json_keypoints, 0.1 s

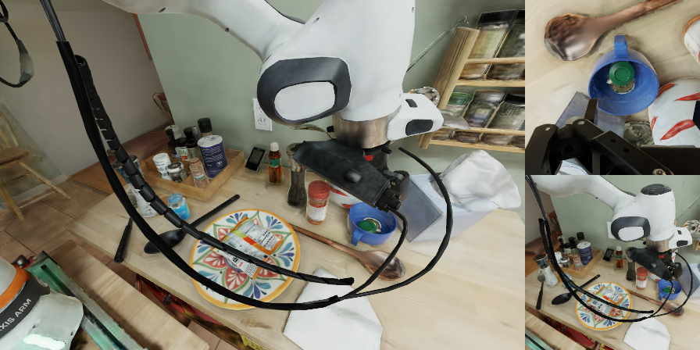R 476 -501 147, 26 -13 -96, 45 89 0, 88. Camera 106 -493 449, 68 43 -59, 48 -87 -8
{"arm": {"points": [445.3, -485.0, 261.7, 451.7, -548.9, 146.7, 501.0, -452.3, 146.9]}}

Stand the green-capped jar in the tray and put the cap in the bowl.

{"arm": {"points": [435.4, -474.9, 270.4, 439.1, -536.7, 154.3, 487.3, -440.1, 154.6]}}
